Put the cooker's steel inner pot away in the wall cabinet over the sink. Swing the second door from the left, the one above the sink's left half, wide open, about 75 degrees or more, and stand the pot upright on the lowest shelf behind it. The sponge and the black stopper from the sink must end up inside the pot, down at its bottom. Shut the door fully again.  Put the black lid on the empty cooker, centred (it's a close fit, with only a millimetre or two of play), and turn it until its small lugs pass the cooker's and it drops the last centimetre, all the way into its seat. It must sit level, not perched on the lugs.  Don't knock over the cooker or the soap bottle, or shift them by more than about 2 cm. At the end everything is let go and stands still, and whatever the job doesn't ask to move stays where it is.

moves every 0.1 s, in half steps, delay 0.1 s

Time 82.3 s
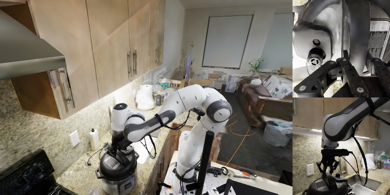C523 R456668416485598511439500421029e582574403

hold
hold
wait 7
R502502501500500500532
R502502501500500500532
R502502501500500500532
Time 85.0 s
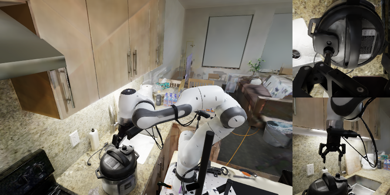C523 R467646412485598511439500421086e598580401

hold
hold
hold
hold
hold
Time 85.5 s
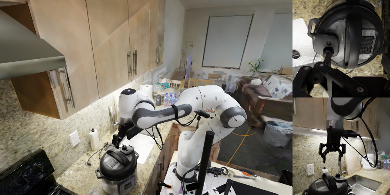C523 R467646411485598511439500420086e598580401

hold
hold
hold
hold
hold
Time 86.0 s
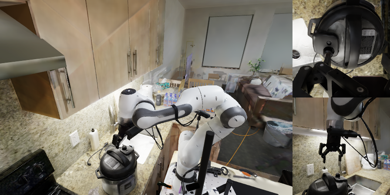C523 R467646412485598511439500420086e598580401

done
